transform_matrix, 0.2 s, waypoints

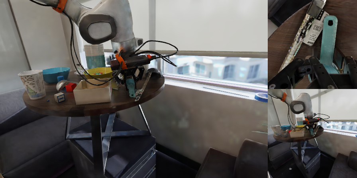R 547 -244 24, 27 8 -96, -65 75 -12, 37. Camera 66 -596 240, 76 54 -36, 56 -83 -5
matrix: -0.709 -0.652 0.267 0.547 -0.659 0.748 0.076 -0.244 -0.249 -0.123 -0.961 0.024; gripper: 0.037

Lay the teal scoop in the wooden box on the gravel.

matrix: -0.709 -0.653 0.268 0.545 -0.660 0.747 0.076 -0.243 -0.249 -0.123 -0.961 0.026; gripper: 0.036
